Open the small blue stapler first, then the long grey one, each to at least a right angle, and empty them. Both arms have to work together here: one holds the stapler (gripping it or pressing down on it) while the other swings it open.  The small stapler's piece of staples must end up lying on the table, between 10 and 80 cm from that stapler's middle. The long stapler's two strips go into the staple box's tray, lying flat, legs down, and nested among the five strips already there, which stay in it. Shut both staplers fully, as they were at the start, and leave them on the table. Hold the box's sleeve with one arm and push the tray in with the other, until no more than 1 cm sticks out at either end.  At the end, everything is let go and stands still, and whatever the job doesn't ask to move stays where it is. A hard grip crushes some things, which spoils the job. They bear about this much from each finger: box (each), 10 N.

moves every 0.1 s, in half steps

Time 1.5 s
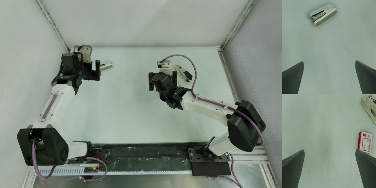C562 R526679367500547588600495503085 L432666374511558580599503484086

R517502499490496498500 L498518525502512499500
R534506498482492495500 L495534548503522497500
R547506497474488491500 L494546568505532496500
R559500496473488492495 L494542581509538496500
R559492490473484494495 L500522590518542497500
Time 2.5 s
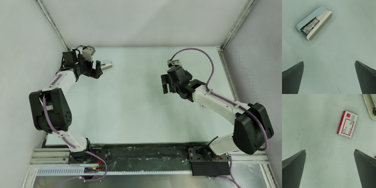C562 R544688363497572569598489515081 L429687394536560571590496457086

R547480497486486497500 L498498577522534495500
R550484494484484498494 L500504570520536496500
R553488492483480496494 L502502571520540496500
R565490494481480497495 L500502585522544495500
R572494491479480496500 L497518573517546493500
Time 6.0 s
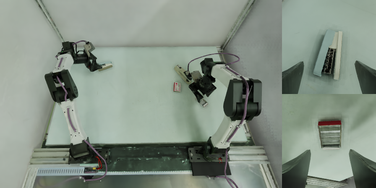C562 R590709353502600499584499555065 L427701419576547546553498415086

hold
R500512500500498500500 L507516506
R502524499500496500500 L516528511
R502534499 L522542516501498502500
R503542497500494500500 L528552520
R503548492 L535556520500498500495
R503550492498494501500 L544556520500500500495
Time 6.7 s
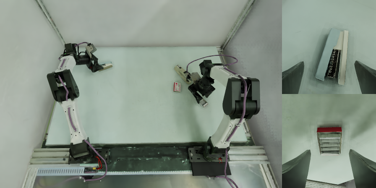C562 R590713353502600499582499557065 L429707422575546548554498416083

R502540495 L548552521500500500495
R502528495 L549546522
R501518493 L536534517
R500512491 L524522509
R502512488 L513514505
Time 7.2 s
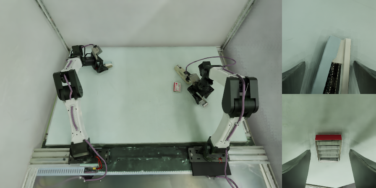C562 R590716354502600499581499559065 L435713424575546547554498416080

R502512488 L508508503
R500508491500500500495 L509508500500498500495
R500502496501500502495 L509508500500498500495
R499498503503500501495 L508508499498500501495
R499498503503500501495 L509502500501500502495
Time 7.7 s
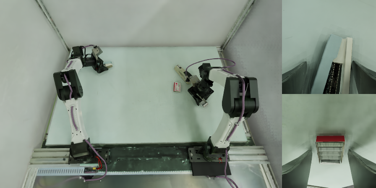C562 R591718352502600498581500558060 L435714424574547548555497417074

R498496501503500501495 L507496501501502502495
R497496499501500502495 L504496500501502502495
R497496499500500500495 L502496499500500500495
R498494501500500500495 L497496499500500500495
R499494503502500499495 L497496499500500500495
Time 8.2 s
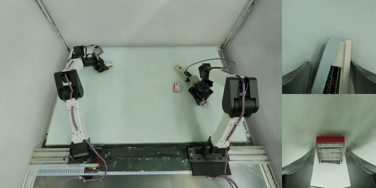C562 R591718352502600498581500558051 L436714425574547548555498416066

R499494503503500501495 L497496499500500500495
R500494504503500501495 L497496499500500500495
R500494504503500501495 L497496499500500500495
R499496503502500499495 L497496499500500500495
R499496503502500499495 L497496499500500500495
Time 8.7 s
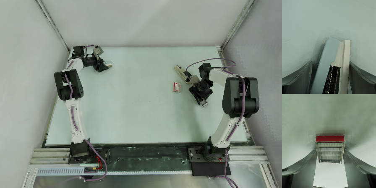C562 R591718353502600499581499558044 L436714425574547548555498416057

L497496499500500500495
L498496501500500500495
L500496500500500500495
L500496500500500500495
L500496500500500500495
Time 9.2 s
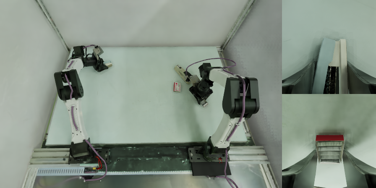C562 R591717353502600499581499558042 L436714425575547547555498416049

L500498500500500500495
L500496500500500500495
L500496500500500500495
L500498500500500500495
L500498500500500500495
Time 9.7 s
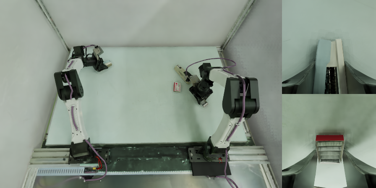C562 R591717353502600499581499558042 L436714424575547547555498416043

L500496500500500500495
L500496500502500499495
L501498502502500499495
L500498500502500499495
R500502500500500500495 L501498502502500499508
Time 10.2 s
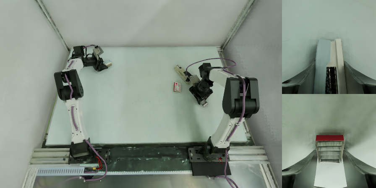C562 R591717353502600499581499558041 L436714424575547547555498416042

R500502500500500500495
R500502500500500500495
R500500500498500501495
hold
hold
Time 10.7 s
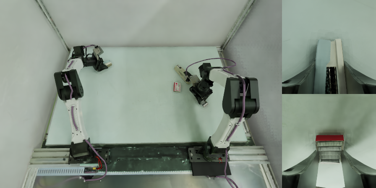C562 R591717353502600499581499558036 L436714424575547547555498416042

R501500502500500500508
hold
hold
hold
R485482505500490500500
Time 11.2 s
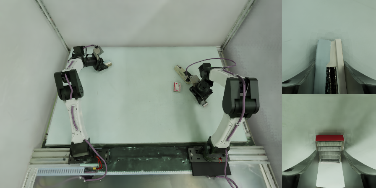C562 R591717353502600499581499558036 L436714425575546548555498416042

R469462509500480500500
R458456514500466500500 L506484473500504500500
R449456518502456499500 L510470448500506500500
R461466510500462500500 L512466442498506501500
R462470508500460500500 L515462439503508501500
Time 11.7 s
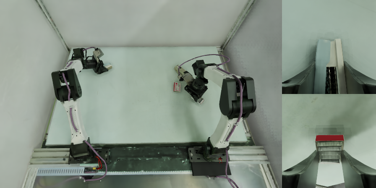C562 R583713355502600499569499573037 L437713417575548545554495416042

R458472514500458500500 L519462437507508501500
R461474515502462499500 L516472441506508499500
R449476518502458499500 L518472440509508500500
R444480518500458500500 L519470444513508501500
R454484515497462499500 L521476447513508499500
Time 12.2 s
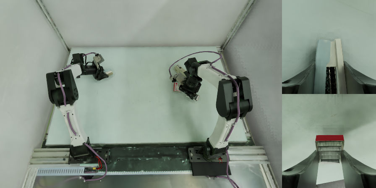C562 R574708359502600502550498587037 L440711402576550542552493415042

R447488519497460499500 L522476445513510499500
R442498516495458498500 L525478446514510498500
R450506511492462497500 L524484450513510499500
R440508513492460497500 L527492442512512497500
R439506515494458496500 L528498444512514497500
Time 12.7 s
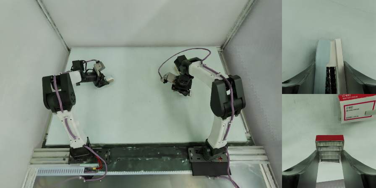C562 R563706363501600503528497596037 L443711389576550541550494414042

R448506516495464498500 L527502451512514497500
R438508518495458498500 L521502473509512496500
R432508519494454496500 L515498500512510497500
R447510514494462496500 L513492510512508497500
R438512514494458496500 L511498506509508496500
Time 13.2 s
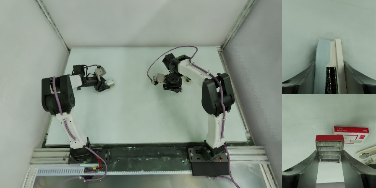C562 R549706368501600504503496600037 L444713384577550540548497412042

R436514514494454496500 L512506503507506495500
R452512514494464496500 L513506501504506494500
R442516516496460495500 L513506501502506495500
R438518512494454496500 L513504501502506495500
R427518518494448496500 L513504501502506495500
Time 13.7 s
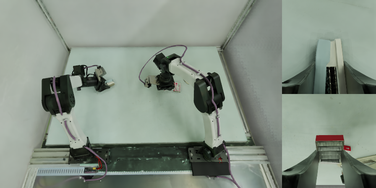C562 R537706373500600504480496598037 L444713384577549541548499412042

R424522520496442495500 L513504501501506493500
R430526515493440494500 L513504499499506494527
R440528513493442494500 L513506499499506494527
R462524508493456494500 L508508499498504496520
R467524505493458494500 L504510500
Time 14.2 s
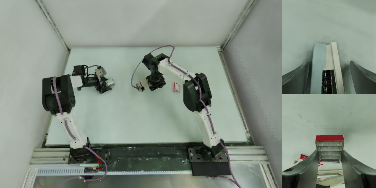C562 R524708377499600505450496587037 L446713384580546539545498411068

R472522501495460493500 L499508503
R471522504496460495500 L497504503
R473528499496466495500 L496500506
R480530498495472493500 L497500503
R483530501496478495500
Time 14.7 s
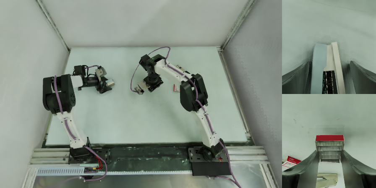C562 R519710379499600504435496576037 L446713384580546539545498411068

R486530502496480495500
R485528500496480495500
R485528500496482495500
R487526499496486495500
R492522497496490495500
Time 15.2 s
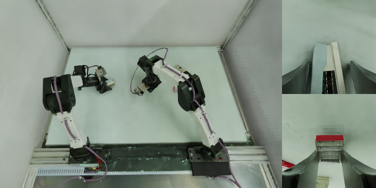C562 R517712380499600504429496570037 L446713384580546539545498411068

R498518494496492495500
R499516494496494495500
R499516494496496495500
R499516494496496495500
R499514494
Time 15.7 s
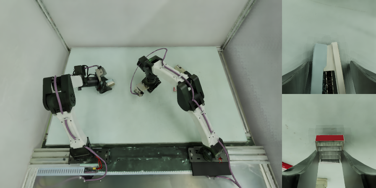C562 R516714379500600503427498568037 L446713384580546539545498411068

R501512493
R501504497
hold
hold
hold
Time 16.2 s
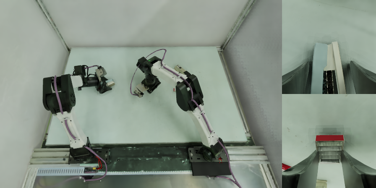C562 R516715379501600502426499568037 L446714384580546539545498411068

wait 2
R502506499 L498476496496500506500
R502512499 L495452493493498509500
R502518499 L492442491488498523500
R503524501 L489434490485496535500
R502522499 L486436488482496545500
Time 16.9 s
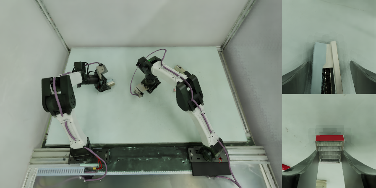C562 R516715379500600503426498568037 L445709383574557536546496412068

R504522498 L483450481480494550500
R505522496497502499519 L477470471474494551500
R505520496497502499519 L470482465471492554500
R505520496497500499515 L464486468471492554495
R505518496 L464488468474492555495
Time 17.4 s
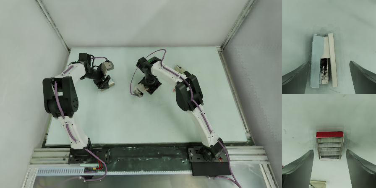C562 R516716379500600503426498568055 L443705381553580527549497413066

R505498496 L464492468473492553495
R505476496 L464500468471490554495
R507462486496514506500 L466506471471488554495
R511454476493528509500 L468516472468488553495
R510448472492542517500 L471522473467488554495
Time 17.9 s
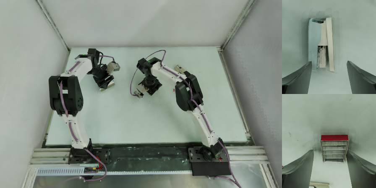C562 R517717377501600500429501571055 L440706378526595516551500414057

R505442467487552521500 L473520477467486554495
R502434469486558523500 L476510480476488541495
R500430474485560526500 L477502482485490526495
R500436480490548522500 L479494481491492515495
R495434485490544522500 L482490488495494509495
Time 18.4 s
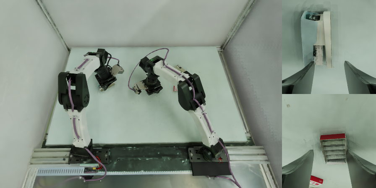C562 R518715373493599492450503587055 L439709376507600505553501416049

R491434484492544521500 L489490494499496507495
R491434484489542520500 L489490496498496505495
R488432488490544522500 L493490499500498504495
R487428490490544522500 L494492501501498502495
R484426494492544521500 L498496501500500500495
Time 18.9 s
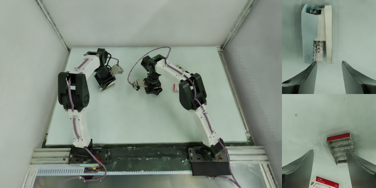C562 R518714369487598486469509595055 L438708376505600504555501416040

R484428498495534519500 L500498500500500500495
R486432502499524518500 L501498502502500499495
R488438503502514514500 L501498502502500499495
R491440504504512514500 L501498502502500499495
R492440506506510513500 L501498502502500499495
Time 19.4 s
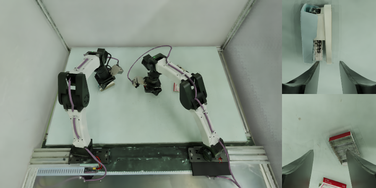C562 R517712368484597485478512597055 L438708375504600504555501416032

R491440508506508513500 L501498502502500499495
R492444508506506513500 L501498502500500500495
R494458507504504509500 L500498500500500500495
R496482502
R499504498
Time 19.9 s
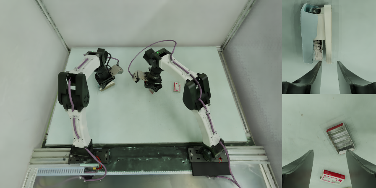C562 R516703370477597489481507598055 L438708375504600504555501416025

R500516496
R501518497
R501518497
R501516497
R501516497
R501516497
R501516497
R501516497
R501516497
R501514497
R500510500
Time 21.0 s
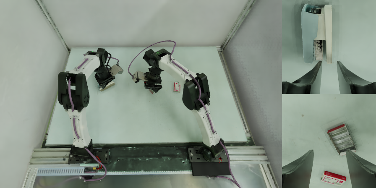C562 R516705369477597487481508598055 L438708376504600504555501416025

R500504500
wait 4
L499506498
L498512496
L496518495
L495522493
L494526492
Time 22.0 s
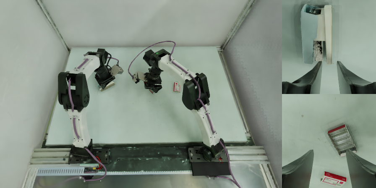C562 R516705369478597487481509598055 L438708375504600504555501416025

L495522493
L496518495
L495514498
L494514496
L496514495
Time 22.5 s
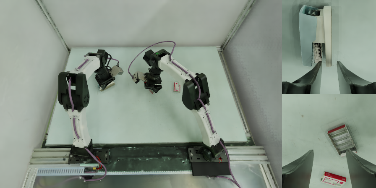C562 R516705369478597487481509598055 L438710375504600504555501416025

L496512495
L495506498
L496502500
hold
hold
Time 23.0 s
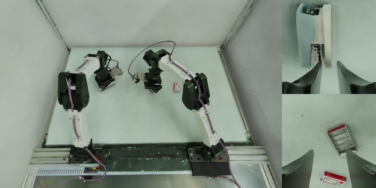C562 R516705369478597487481509598055 L437711375504600504555501417025

hold
hold
L502498499500502500495
L502498499500502500495
L502498499499502498495
L502498499499500498495
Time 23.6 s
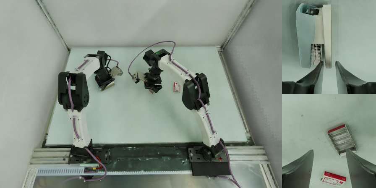C562 R516705369478597487481509598055 L437711375504600504555501416019

L502498499499500498495
L502498499499500498495
L502498499499500498495
hold
hold
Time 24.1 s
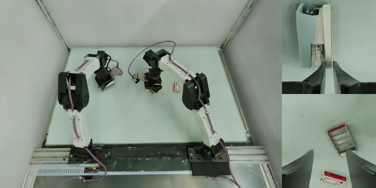C562 R516705369478597487481509598055 L437711375504600504555501416011

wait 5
L501504502
L501508502
L501512502
L500516500
L500516500
L500516500
L500516500
L500516500
L500516500
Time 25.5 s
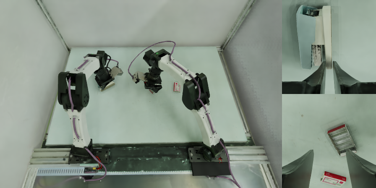C562 R516705369478597487481509598055 L437711375505600504555501416011

L499514498
L498512496
L499510498
L499508498
L499506498
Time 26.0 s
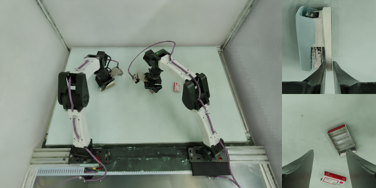C562 R516705369478597487481509598055 L437712375506600505555501416011

L499506498
L498506496
L499506498
L499504498
L499504498
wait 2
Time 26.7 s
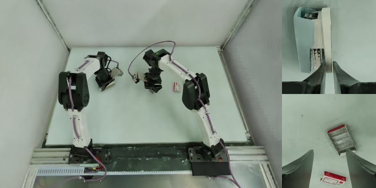C562 R516705369478597487481509598055 L437713375505600504555500416011

hold
R493498499495514504500 L500498500501500502489
R483498496489530509500 L500498500501500502489
R473496494481542512500 L500498500501500502493
R468496492475550517500 L500498500501500502493
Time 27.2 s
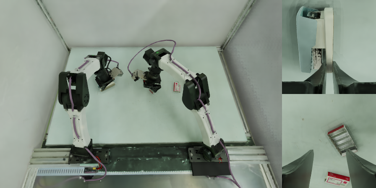C562 R514703370474596488491510599055 L437713375505600504555500416009

R466500491469554518500 L508484494504512494493
R470512487461556517500 L516468491509526485493
R471518484458558514500 L537458480512538477493
R472516480456556515500 L558446473515546469493
R470510480456554515500 L579440470520546465493
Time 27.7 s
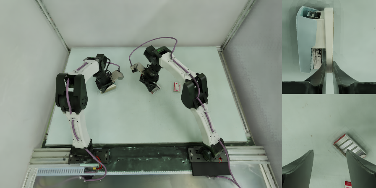C562 R509702369462591485519524595055 L440712369513599502542497409009

R469506483456552515500 L594436475524548466493
R474508490464542513500 L585442485522538471493
R476510489464538511500 L593450484522538471493
R477512488462538512500 L594458481521536469493
R476512491464534511500 L586462478519534472493
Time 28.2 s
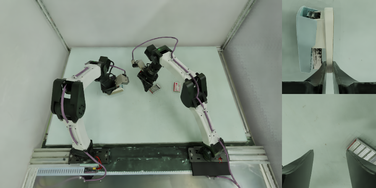C562 R505700367453586480537540584055 L452708363527596504522498402009

R476512491462536512500 L596458476520536470493
R475510493462536512500 L602458478523536468493
R475508493465534511500 L593462477521532469493
R472508495462536512496 L597464473521536467493
R471510497462536512500 L599464477522538464493
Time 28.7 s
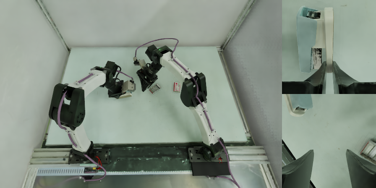C562 R502699365445580476550554568053 L466706355539592503503502400009

R475512498464532513500 L586468482521532467493
R476514500462532512500 L582470484521534467493
R477516497462532512500 L576470489521534467493
R478520494461528510500 L570470491521534467493
R479524492456530510500 L566476491520538465493
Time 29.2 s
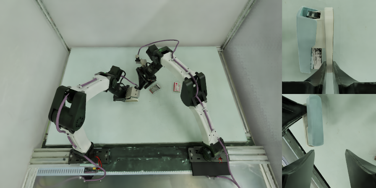C562 R498698365437574475557565550052 L475708351549587500486507401009

R478524490455530511500 L559476494521540463493
R481526491456528510500 L551476497520536465493
R483526492456528510500 L542474501516526471493
R480522494455528511500 L537472504514518477493
R482524495456526510500 L530472504509512481493
